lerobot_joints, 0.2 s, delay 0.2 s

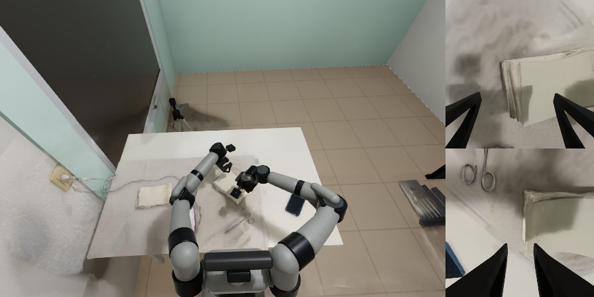R joints -74 48 -74 -110 -12 4 -77, 405 -84 125, -2 0 -100, 65 76 -1, 32. L joints -60 7 -43 -66 -5 74 -71, 560 27 116, 0 -28 -96, -81 -57 16, 89. Camera -100 25 1129, 62 0 -79, -3 -100 -3
{"right_j1.pos": -73.7, "right_j2.pos": 48.0, "right_j3.pos": -74.1, "right_j4.pos": -110.5, "right_j5.pos": -11.7, "right_j6.pos": 4.3, "right_j7.pos": -76.7, "right_grip.pos": 36, "left_j1.pos": -60.0, "left_j2.pos": 7.1, "left_j3.pos": -43.0, "left_j4.pos": -65.9, "left_j5.pos": -5.1, "left_j6.pos": 73.5, "left_j7.pos": -71.0, "left_grip.pos": 99}

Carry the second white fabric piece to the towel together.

{"right_j1.pos": -73.7, "right_j2.pos": 48.0, "right_j3.pos": -74.1, "right_j4.pos": -110.5, "right_j5.pos": -11.7, "right_j6.pos": 4.3, "right_j7.pos": -76.7, "right_grip.pos": 36, "left_j1.pos": -65.9, "left_j2.pos": 3.4, "left_j3.pos": -52.7, "left_j4.pos": -61.2, "left_j5.pos": -6.7, "left_j6.pos": 80.6, "left_j7.pos": -71.0, "left_grip.pos": 99}
